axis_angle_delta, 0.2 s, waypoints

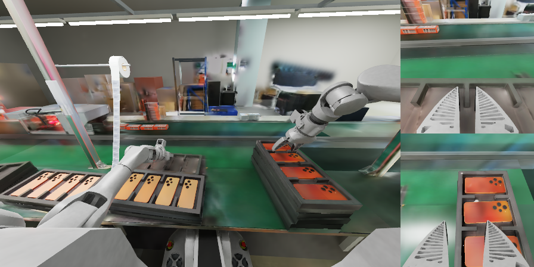R 300 -405 283, 48 -2 -88, -5 -100 0, 86. L 513 269 88, 78 -9 -62, -11 -99 0, 36. Base. Camera -239 26 654, 89 1 -45, 0 -100 -1

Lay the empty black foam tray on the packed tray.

right position: 0.0 0.0 0.0; gripper: 8.7
left position: 0.1 0.0 -1.1; rotation: -0.52 -0.60 0.61 0.1; gripper: 3.6
base: 0.0 0.0 0.0
